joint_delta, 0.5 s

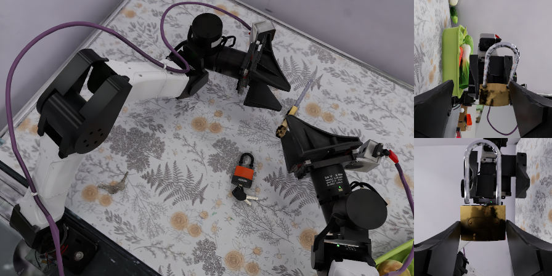R joints 25 107 49 58 -20 91, 414 -12 199, 71 70 0, 0 0 -100, 57. L joints -12 134 86 46 67 -92, 478 38 171, 21 -98 -1, 6 0 100, 75. Camera 139 -6 762, 29 19 -94, 54 -84 0

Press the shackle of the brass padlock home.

R500500500500500500459 L461482528470456516501
